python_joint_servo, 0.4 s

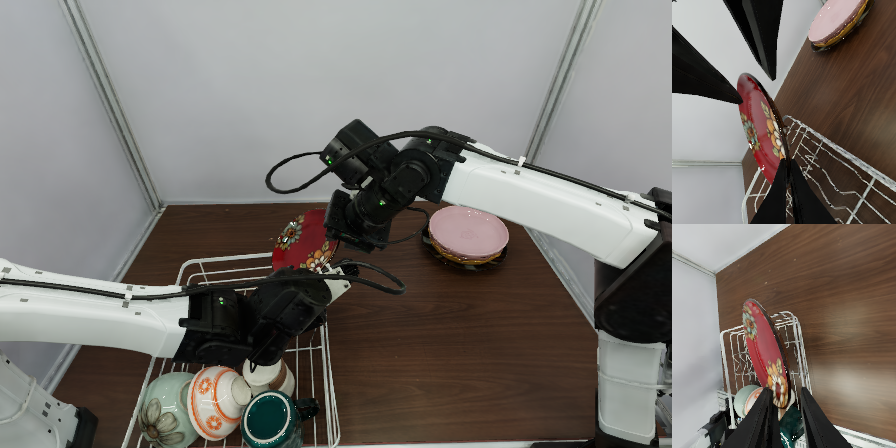R joints 59 112 118 -63 9 66, 275 4 261, 42 38 -82, -8 -89 -45, 30. L joints -75 89 57 -8 -54 21, 233 60 205, 90 -22 -38, -44 -48 -76, 4. Camera -170 11 657, 77 0 -63, -1 -100 -1
right.servo_j([1.032, 1.953, 2.067, -1.100, 0.159, 1.159])
right.gripper.move(0.030)
left.servo_j([-1.308, 1.555, 0.999, -0.144, -0.943, 0.370])
left.gripper.move(0.004)

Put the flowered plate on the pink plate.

right.servo_j([1.031, 1.974, 2.052, -1.067, 0.169, 1.138])
right.gripper.move(0.032)
left.gripper.move(0.000)
